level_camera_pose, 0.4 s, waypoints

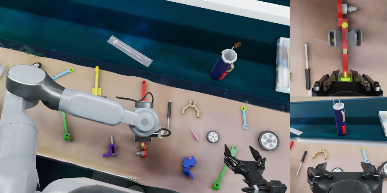R 322 881 87, -3 67 74, 99 10 -5, 89. L -6 1026 222, 1 98 22, -100 1 2, 30. Camera 1060, 0 96 29, 100 0 0
R581720272497567574599510495089 L498756305501598522400501502030

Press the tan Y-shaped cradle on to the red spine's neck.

R564722292491585553595523480089 L498762308500597522400500502004
